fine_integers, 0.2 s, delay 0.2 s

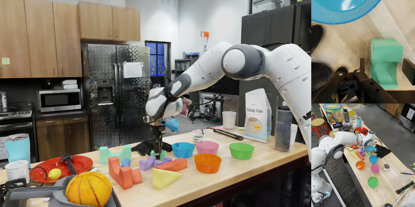R 685 15 19, 0 -1 -100, -67 74 0, 61. Camera -79 663 440, 76 -63 -15, -64 -77 -2
68542,1531,1852,11345,-29270,71,6085

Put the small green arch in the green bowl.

68542,1531,1852,11345,-29270,71,1637
